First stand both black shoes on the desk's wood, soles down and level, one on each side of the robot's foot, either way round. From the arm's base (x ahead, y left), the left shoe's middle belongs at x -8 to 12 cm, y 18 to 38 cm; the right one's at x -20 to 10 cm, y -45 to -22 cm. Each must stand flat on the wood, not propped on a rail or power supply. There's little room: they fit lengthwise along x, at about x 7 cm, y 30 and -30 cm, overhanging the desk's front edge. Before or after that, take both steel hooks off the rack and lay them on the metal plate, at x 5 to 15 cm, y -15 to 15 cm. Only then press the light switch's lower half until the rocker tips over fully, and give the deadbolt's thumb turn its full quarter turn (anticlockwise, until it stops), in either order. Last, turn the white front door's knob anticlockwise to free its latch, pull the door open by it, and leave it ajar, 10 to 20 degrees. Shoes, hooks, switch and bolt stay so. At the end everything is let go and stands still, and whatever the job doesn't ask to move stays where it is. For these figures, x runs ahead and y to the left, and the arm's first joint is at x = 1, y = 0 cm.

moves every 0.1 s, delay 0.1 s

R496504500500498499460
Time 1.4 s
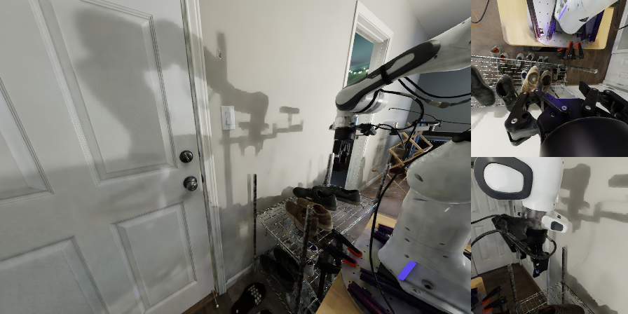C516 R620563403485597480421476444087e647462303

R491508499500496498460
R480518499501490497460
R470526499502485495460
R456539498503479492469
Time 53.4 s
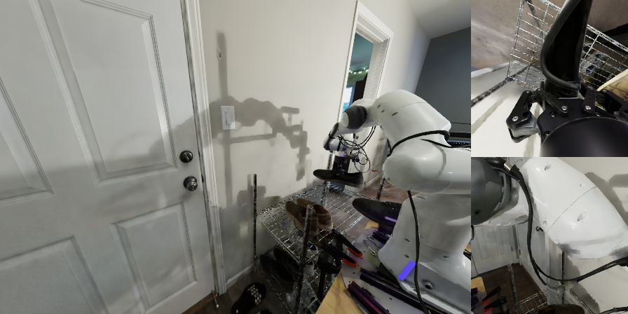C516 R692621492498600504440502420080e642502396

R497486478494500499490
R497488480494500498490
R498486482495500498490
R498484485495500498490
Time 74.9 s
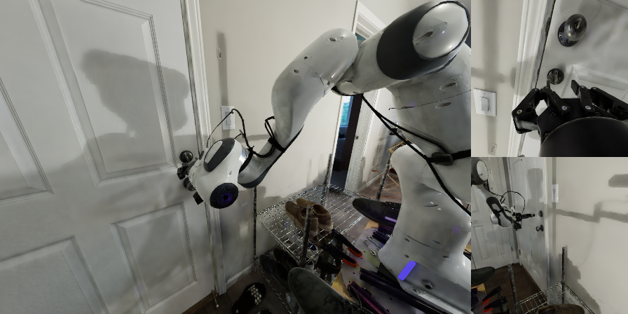C516 R442546391448501585418527450055e574477334

R504497498
R504498500
R504499501
R504499501
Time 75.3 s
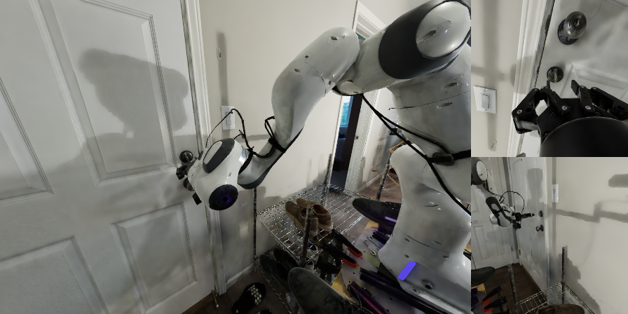C516 R442545390448500586418528450055e574477333

R504499501
R504500501
R504500500
R503501500
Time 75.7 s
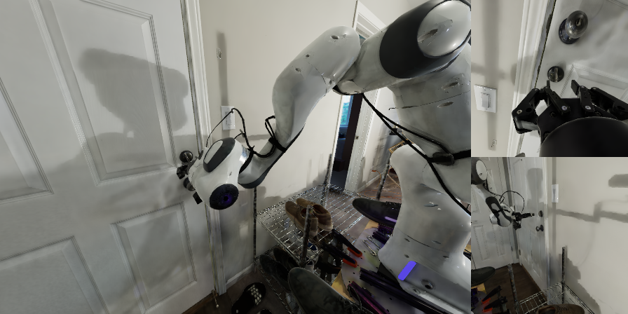C516 R443545390448500586418528450055e575476333

hold
hold
hold
hold
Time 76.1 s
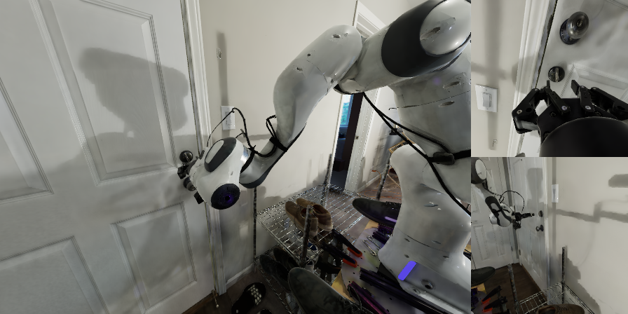C516 R443545390448500586418529450055e575476333

hold
R495501507499500501477
R491501513499500501477
R483500525499500501480
R475500533499500501490
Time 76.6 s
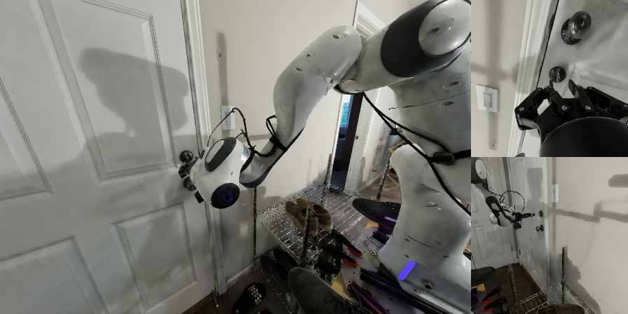C516 R444544392449499586418529451038e575476334

R470502536
R468505535
R470507528
R472507521
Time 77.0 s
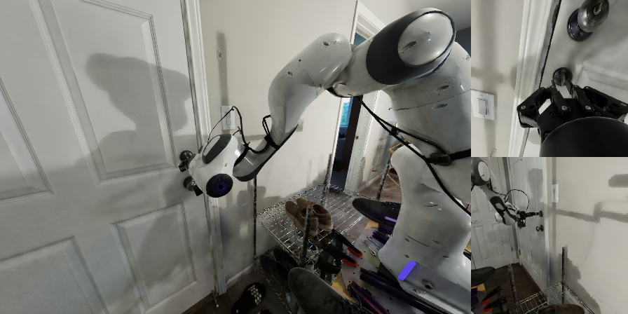C516 R440543401450500587416527452032e573478336

R476506513501497499500
R479505509501497499500
R483505507
R485504505
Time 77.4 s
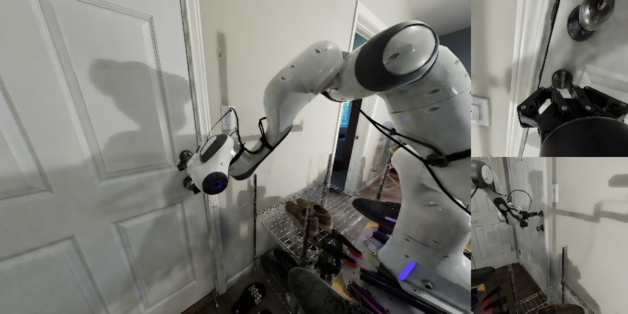C516 R438544404450501587416527452032e571480338

R486504504501497500468
R486504504501498500468
R489504504501498500471
R492504503501499500480
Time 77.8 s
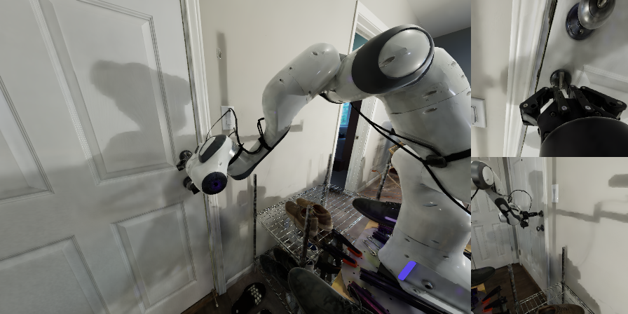C516 R435544405449500586417527451015e570481338

R497502504500500500489
R498501504500500500492
R498501504500500500492
R498501504500500500492
R498501504
R498501504
R498501504
R498501504
R498501504
R498501504
R498501504
R498501504502500496492
R498501504505500492492
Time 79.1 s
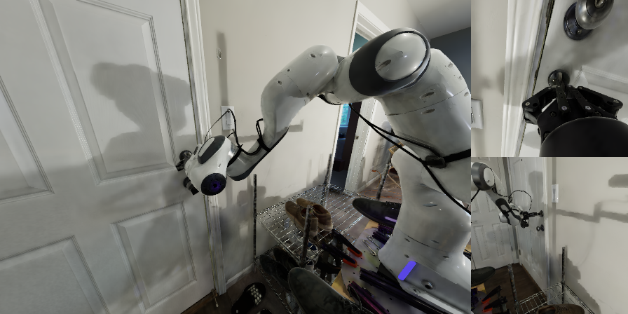C516 R434545404448500586418528450008e569482338

R498501504511500482492
R499501503516500474492
R499501503520500466492
R499501503523501462492
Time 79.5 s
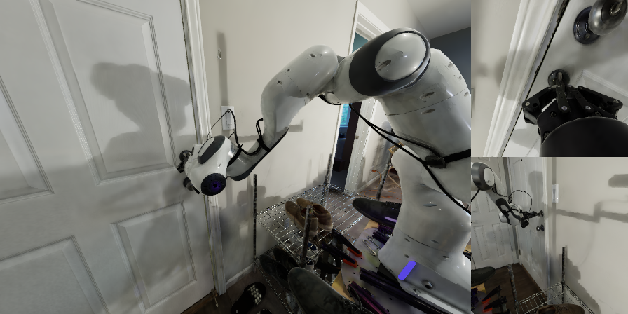C516 R434545404448500585423544453008e569482338

R499501502524501460492
R499501502525501459492
R500501502525501458492
R500501502524501458492
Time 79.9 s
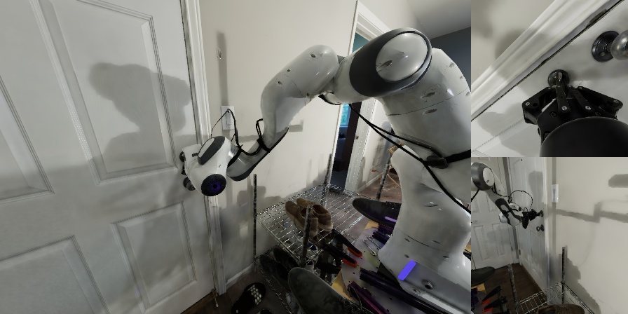C516 R434545404448499585453584472008e569482338

R500501501524501458492
R500501501524502458492
R501501501523502460492
R501501501522502462492
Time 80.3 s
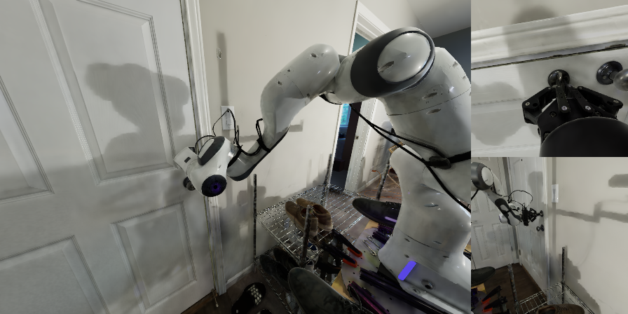C516 R435545404447500585494600497008e569482336

R501500500517502470492
R501500500512502478492
R501500500507502487492
R501500500503502493492
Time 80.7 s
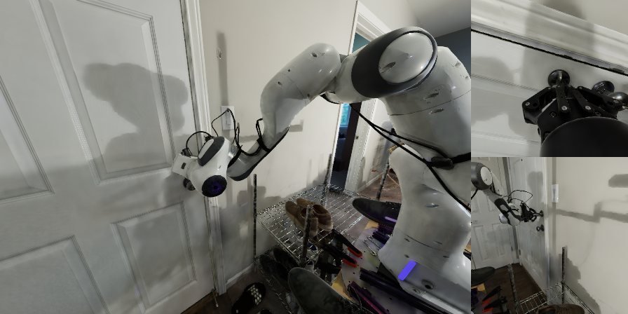C516 R435545405447500585523596514008e568482336

R501500500501502496492
R501500500501502497492
R502500499500502498540
R502500498500502498540
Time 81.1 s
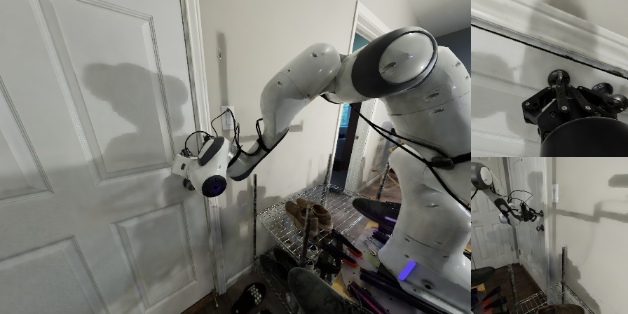C516 R435545405447500585527595517009e568482335

R508500489500502499540
R514501478499501500540
R523511465498501501540
R533520456499501502540
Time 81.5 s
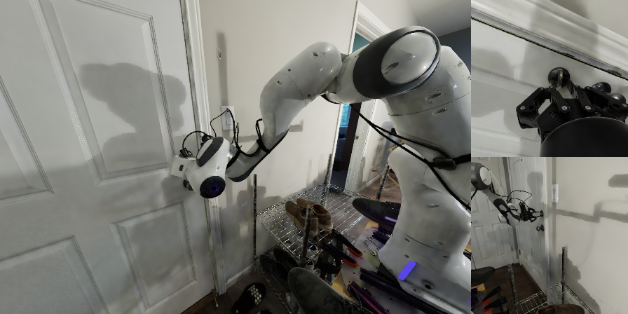C516 R434545402447501585530594518040e568483334

R539540456499502503536
R540556459499502504527
R536569469498502504519
R529577479498502504510
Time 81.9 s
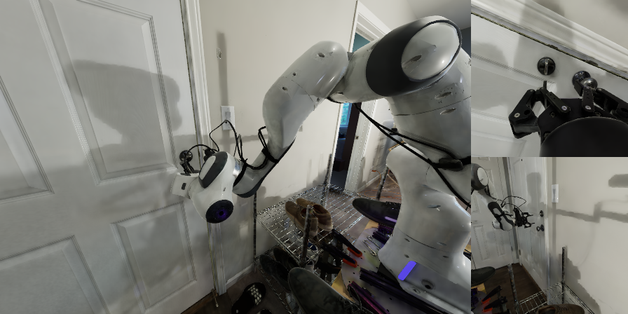C516 R440558390447502585532593518073e567484330

R522564487499502505500
R516549491499502506500
R510524494500502506500
R505506495500501506500
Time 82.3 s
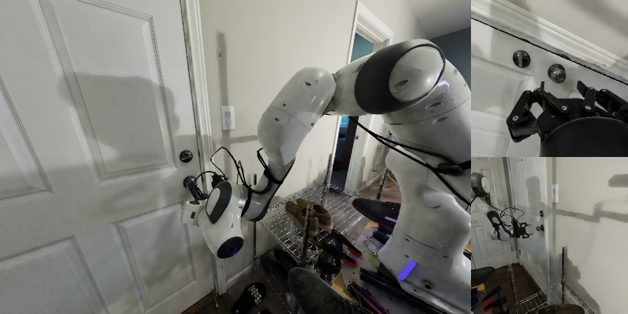C516 R445578386448503585533593517080e561490328

R503495495500501506500
R503491496499501506500
R504492496499501506500
R506493496499501506500
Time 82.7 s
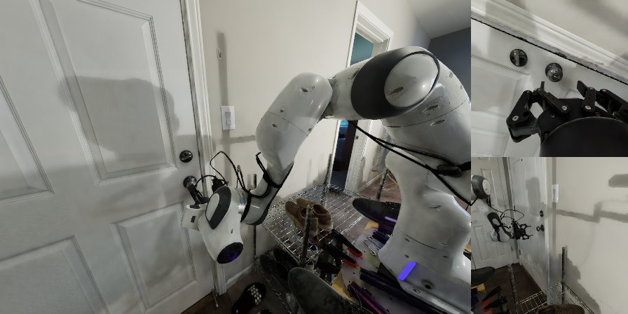C516 R445582386448502586533593517080e559492327

R506495496499500505500
R506497497499500503500
R506499499
R506499500
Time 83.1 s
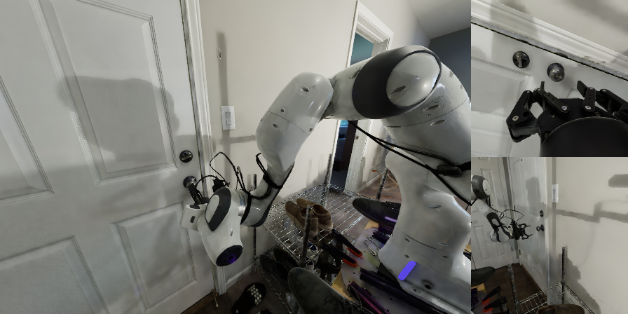C516 R445580385449500586529594517080e559492327

R504498500
R503497500
R501497500
hold
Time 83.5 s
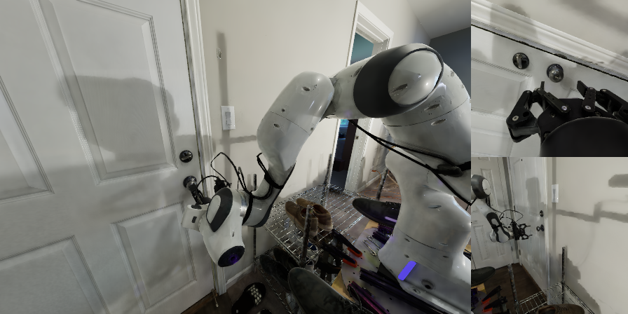C516 R446580385449500586528595516080e560492327

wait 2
R499502501
R499502500
R498501500
R498501500
R498501500
R498501500
R498501500
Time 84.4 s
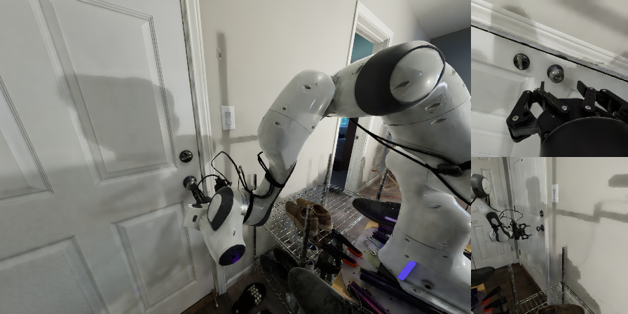C516 R447580385449500586528595516080e560491327

R495501505
R492501510
R485502521
R478502530
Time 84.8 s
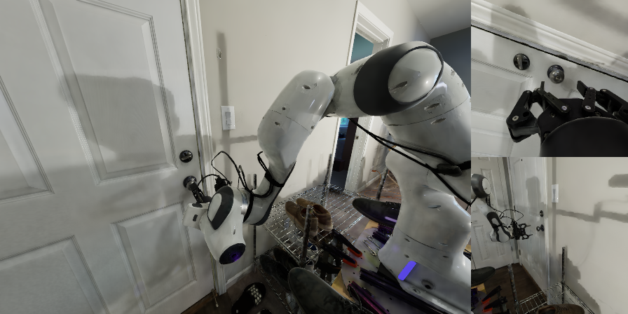C516 R446579386449500586528595516080e560491328

R474503535
R472505536
R473506531
R474507526
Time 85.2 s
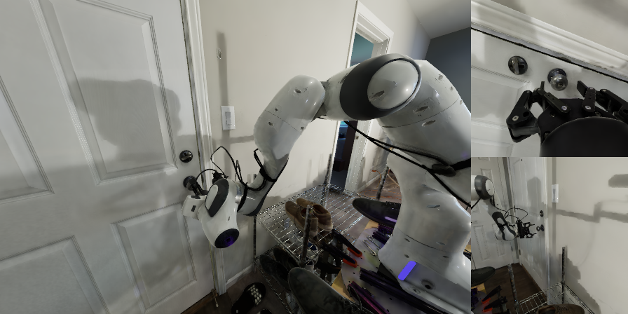C516 R442579396449501586528595515080e559493332

R477506519
R480506514
R484505509
R487504505
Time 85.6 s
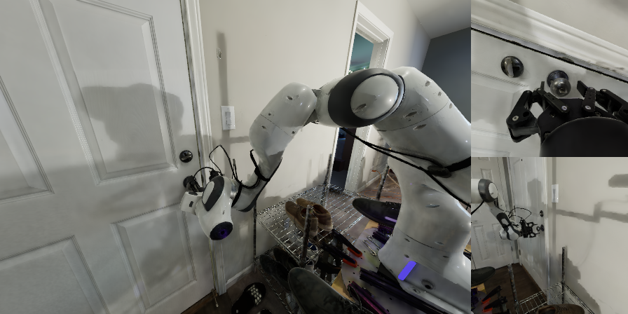C516 R439579401449501586528595515080e557496334

R489504502
R491504501
R491504501501500499460
R493503501501500499460
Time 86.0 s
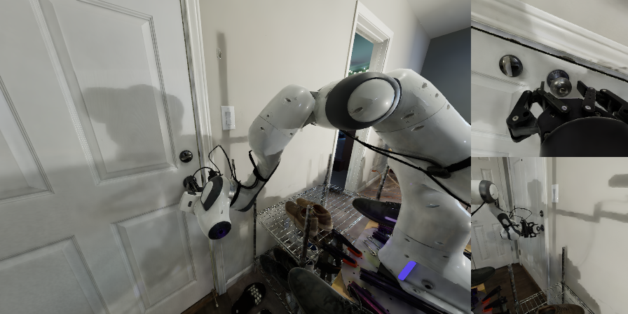C516 R437579402449501586528595515080e557497335

R495502501501500500460
R497501500501500500460
R499500499500500500460
R500501499500500500460
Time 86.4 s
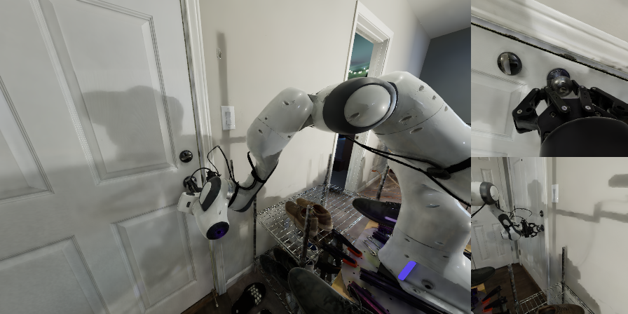C516 R435580403448500586528594516054e556499335

R500501499500500500460
R500501499500500500460
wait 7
R500501499503500494490
R500501499507500489490
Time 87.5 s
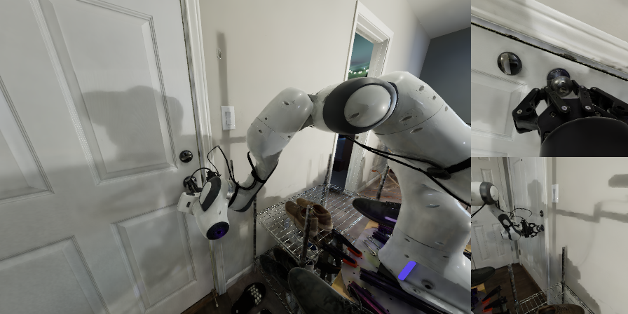C516 R435580403448500586529594517054e556499335

R500501499513500478490
R500501499518500469490
R500501499522501463490
R500501499524501460490
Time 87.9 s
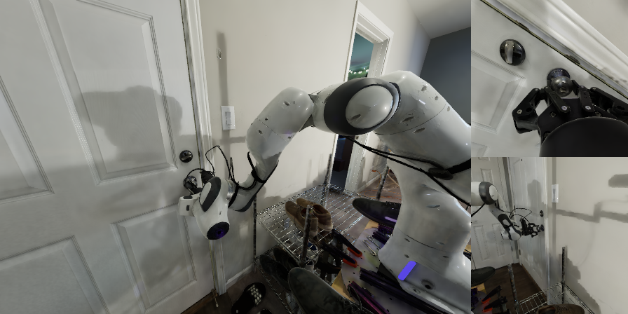C516 R435580403448500586549582529054e556499334

R500501499524501459490
R500501499524501459490
R500501499524501459490
R500501499524501459490
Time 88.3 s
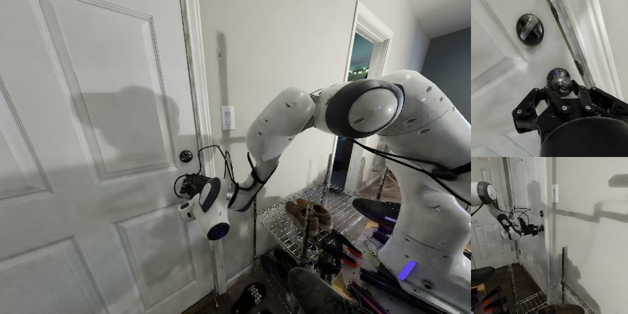C516 R435580403448500586577545546054e555500331

R500501499520501466490
R500501499516501472490
R501501497509501483490
R502501496504501491490
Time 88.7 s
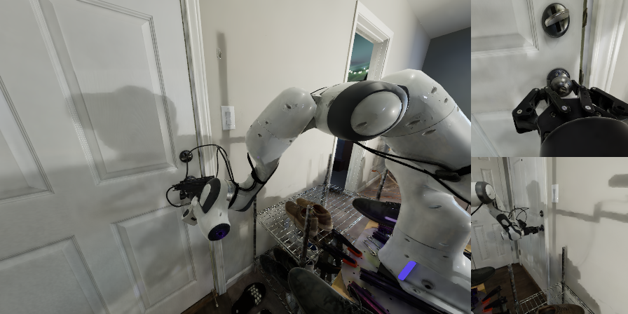C516 R435580403448499586585506552054e555500330

R504501492501502496490
R506501488500503497490
R509501481499504497490
R512501475499504498490
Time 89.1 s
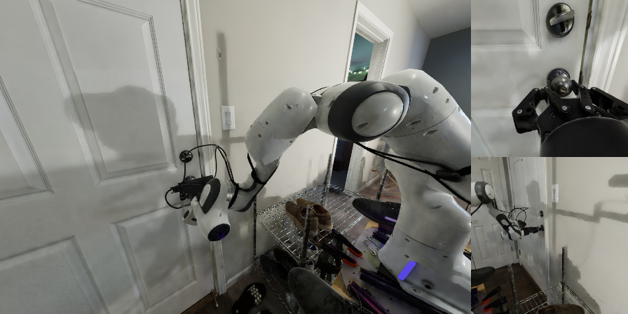C516 R436580403449499586586501551054e555500329

R516501469499505499490
R518501463499505500490
R521501457497505503490
R523501452494505506490
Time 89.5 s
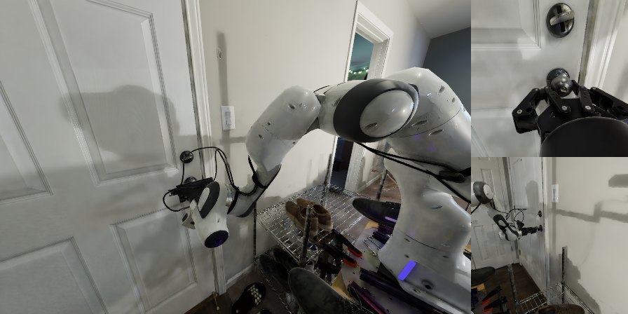C516 R437580400452498588588500548054e555500327

R524501447491505513490
R525501444488505518490
R525501442485505525490
R524501441483504531490
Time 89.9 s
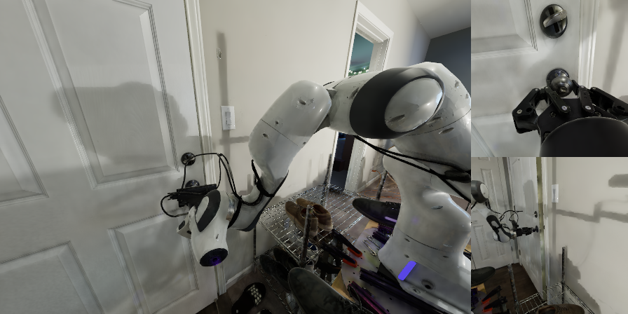C516 R443580388459498591590514541054e556498321

R523501441482504535490
R522501442482504537490
R520501442483503539490
R519501442484503539490
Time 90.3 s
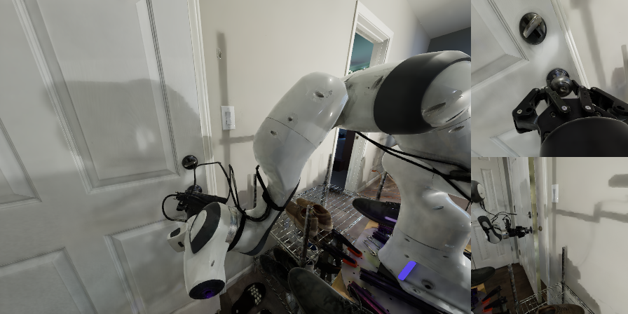C516 R448580377465499594584544532054e557497317

R518501443485503539490
R517501445486503539490
R514501451488503535490
R512501457489502530490
